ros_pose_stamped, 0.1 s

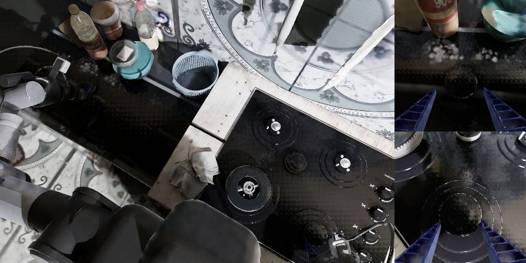R 257 -330 33, 47 46 -76, 70 -71 0, 66. L 341 647 -43, 65 5 -76, 7 -100 0, 81. Camera 115 3 959, 27 15 -95, 50 -87 0
right_pose: {position: {x: 0.2574, y: -0.3301, z: 0.0335}, orientation: {x: -0.868, y: -0.356, z: -0.322, w: 0.131}}
right_gripper: {position: 0.0659}
left_pose: {position: {x: 0.3406, y: 0.6474, z: -0.0425}, orientation: {x: -0.938, y: -0.035, z: -0.345, w: 0.015}}
left_gripper: {position: 0.0811}

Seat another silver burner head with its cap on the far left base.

right_pose: {position: {x: 0.2571, y: -0.3313, z: 0.0323}, orientation: {x: -0.869, y: -0.353, z: -0.322, w: 0.130}}
right_gripper: {position: 0.0822}
left_pose: {position: {x: 0.3427, y: 0.6451, z: -0.0647}, orientation: {x: -0.938, y: -0.036, z: -0.344, w: 0.015}}
left_gripper: {position: 0.0821}
